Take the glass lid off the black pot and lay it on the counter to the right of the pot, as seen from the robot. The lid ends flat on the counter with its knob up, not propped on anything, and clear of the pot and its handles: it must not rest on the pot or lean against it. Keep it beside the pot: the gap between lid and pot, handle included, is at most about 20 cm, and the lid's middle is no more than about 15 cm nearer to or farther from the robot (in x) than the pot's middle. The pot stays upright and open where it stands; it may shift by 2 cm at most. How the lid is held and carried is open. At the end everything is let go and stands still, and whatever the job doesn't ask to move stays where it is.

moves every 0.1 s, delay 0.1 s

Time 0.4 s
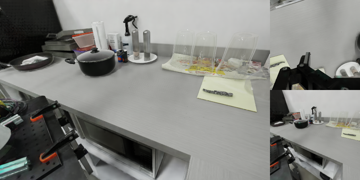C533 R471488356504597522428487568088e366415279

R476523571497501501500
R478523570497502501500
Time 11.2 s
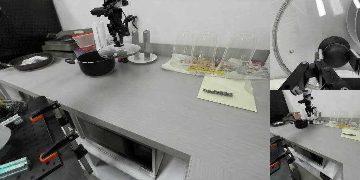C533 R474545443500600500428500570047e422427349

R536501478
R529501483
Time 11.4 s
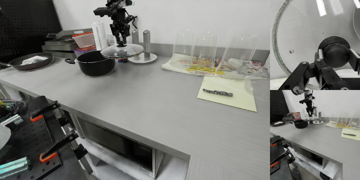C533 R479545440500600500428500570047e423427348

R529509484
R530517486
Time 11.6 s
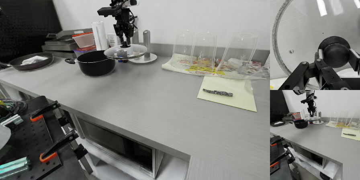C533 R484545437500600500428500570047e424427347

R533524485
R526522489
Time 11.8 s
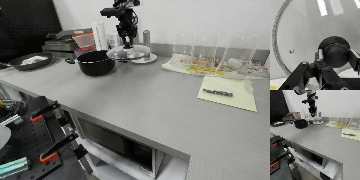C533 R488547434500600500428500570047e426428347

R523530492
R519537497
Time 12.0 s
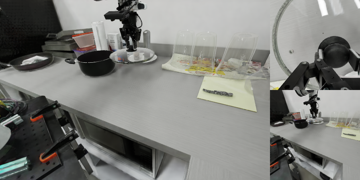C533 R492550431500600500428500570047e428429347

R518543499
R514536501
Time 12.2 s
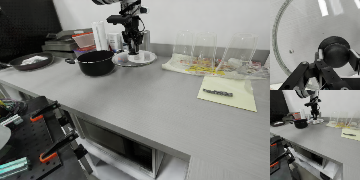C533 R494555430500600501428500570047e429431348

R512539502
R510539504
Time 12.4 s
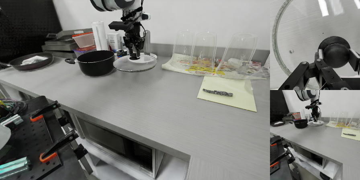C533 R495561429500600501429499570047e431434349

R509540506
R508535506
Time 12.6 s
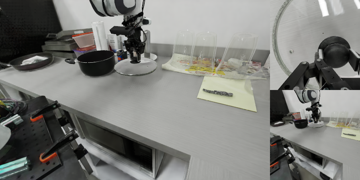C533 R495566428499600501429499570047e433436350

R508532506
R508527506
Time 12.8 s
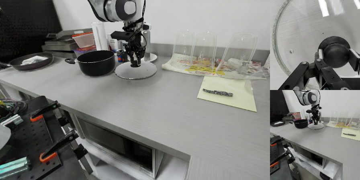C533 R495571429499600501429499570047e435439352

R508523506
R508520505
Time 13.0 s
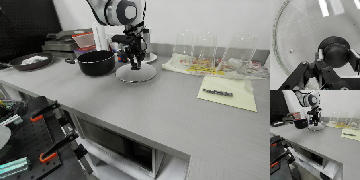C533 R495575429499600501429498570047e436441353

R508517505
R508515504
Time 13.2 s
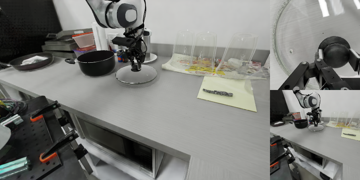C533 R495577429499600501429498570047e436442354

R507514504
R507514504
